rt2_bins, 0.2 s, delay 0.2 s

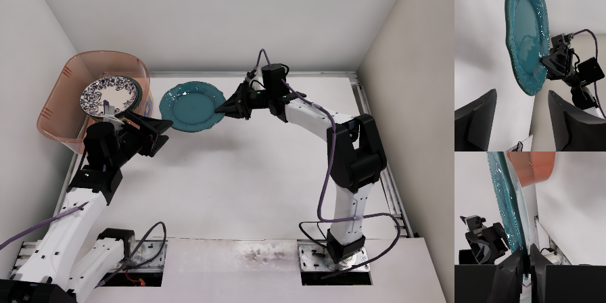R 404 36 206, 21 92 -34, -12 -32 -94, 5. L 305 192 240, 86 -40 -33, 18 -37 91, 59. Camera -109 11 854, 49 0 -87, 0 -100 0

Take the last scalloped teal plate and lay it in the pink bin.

0 128 128 128 127 129 128 255 128 128 128 128 128 128 80
